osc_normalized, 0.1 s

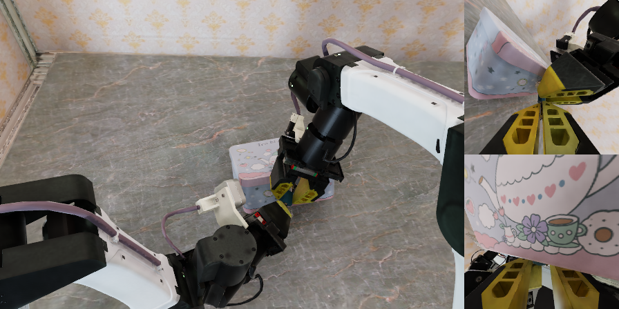R 286 -74 106, -27 35 -90, -4 -93 -36, 23. L 261 -60 101, 84 -50 -20, -10 -52 85, 1. Camera -98 -19 697, 62 6 -78, 7 -100 -2

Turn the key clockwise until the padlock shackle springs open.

[0.000, 0.000, 0.000, 0.000, 0.000, 0.000, 1.00, -0.001, -0.002, 0.003, 0.094, -0.006, 0.007, 1.00]
